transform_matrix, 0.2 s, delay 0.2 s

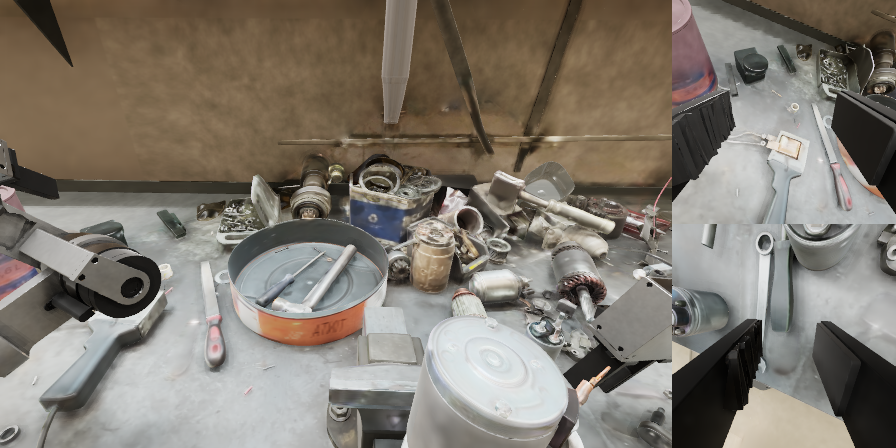R 466 -336 63, 8 28 -95, 23 -94 -26, 38. L 596 419 264, 78 1 -62, 20 -95 24, 72. Base. Camera 207 4 441, 87 -2 -49, -2 -100 1
right matrix: 0.970 0.230 0.085 0.466 0.197 -0.938 0.284 -0.336 0.145 -0.259 -0.955 0.063; gripper: 0.038
left matrix: 0.589 0.204 0.782 0.596 0.316 -0.949 0.010 0.419 0.744 0.241 -0.623 0.264; gripper: 0.072
base: 0.000 0.000 0.000

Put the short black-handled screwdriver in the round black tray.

right matrix: 0.968 0.232 0.094 0.470 0.195 -0.936 0.294 -0.322 0.156 -0.266 -0.951 0.043; gripper: 0.036
left matrix: 0.589 0.202 0.782 0.596 0.314 -0.949 0.009 0.419 0.745 0.240 -0.623 0.264
